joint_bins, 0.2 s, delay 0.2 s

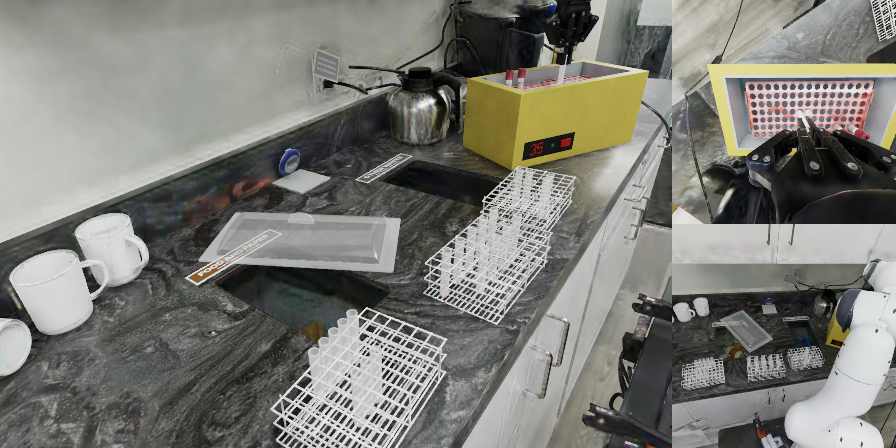R joints -22 27 -19 -85 10 111 -21, 554 -412 199, 0 0 -100, 38 93 -1, 12. Camera 105 671 414, 66 -57 -49, -68 -73 -7

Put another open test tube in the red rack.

128 128 128 126 128 130 128 0
